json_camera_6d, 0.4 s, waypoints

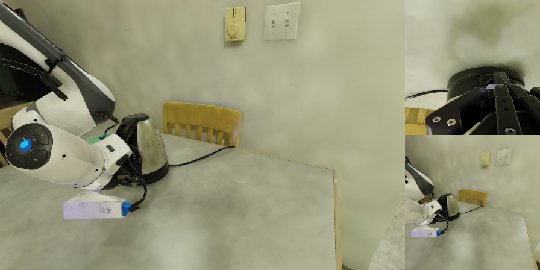R -224 147 609, 9 39 92, -100 2 9, 1. Camera 443, -7 -89 -45
{"arm": {"position": [-0.224, 0.147, 0.609], "rotation": [-0.018, 0.922, -0.387, -0.996, 0.018, 0.091], "gripper": 0.001}}

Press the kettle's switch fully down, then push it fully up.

{"arm": {"position": [-0.217, 0.155, 0.621], "rotation": [-0.016, 0.919, -0.393, -0.995, 0.023, 0.094], "gripper": 0.000}}
